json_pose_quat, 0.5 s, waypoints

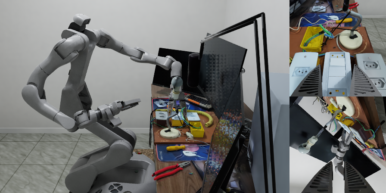R 197 -140 208, 75 65 9, -42 58 -69, 34. L 436 -6 66, 7 -55 -83, -99 -14 1, 96. Base. Camera 430 -1536 760, -12 93 -34, 99 13 0
{"right": {"position": [0.197, -0.140, 0.208], "rotation": [0.737, -0.456, 0.498, -0.021], "gripper": 0.034}, "left": {"position": [0.436, -0.006, 0.066], "rotation": [0.192, 0.724, -0.627, 0.214], "gripper": 0.096}, "base": [0.000, 0.000, 0.000]}

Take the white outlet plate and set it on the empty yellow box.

{"right": {"gripper": 0.036}, "left": {"position": [0.430, 0.011, 0.091], "rotation": [0.192, 0.722, -0.631, 0.212], "gripper": 0.098}}
